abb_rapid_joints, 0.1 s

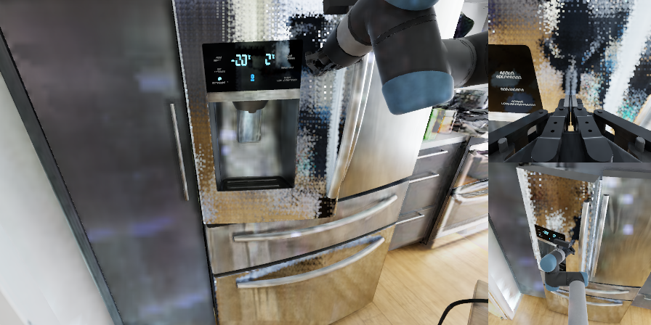R joints -169 -106 121 -169 -110 10, 496 143 458, 89 -19 -42, -21 -98 1, 1. Camera -29 509 507, 86 -26 -43, -31 -95 -4
MoveAbsJ [-169.4,-105.7,121.4,-168.7,-110.3,9.8], vmax, fine, tool0;
g_MoveTo 1.1;

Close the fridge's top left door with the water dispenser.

MoveAbsJ [-171.9,-105.5,120.9,-169.0,-106.3,7.7], vmax, fine, tool0;
g_MoveTo 0.0;
